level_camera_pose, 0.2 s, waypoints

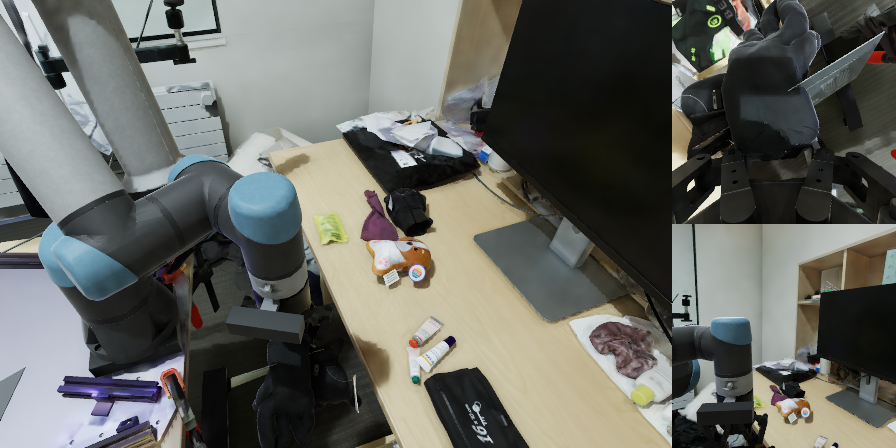R -71 564 345, 3 100 2, -98 2 17, 45. Camera 648, 0 68 74, 100 0 0
R482641336503600502402502517045

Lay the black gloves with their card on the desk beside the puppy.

R486617347500600500400500505005
